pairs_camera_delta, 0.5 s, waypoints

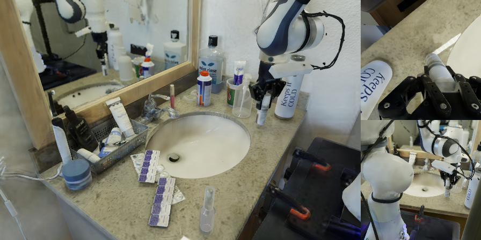R 303 -53 875, 1 86 51, -95 17 -27, 36. Camera 498, 0 -86 -51

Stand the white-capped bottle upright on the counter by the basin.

position x=-4 y=+0 z=+10 rotation rx=-0.2 ry=-1.3 rz=-0.4 grip=-36
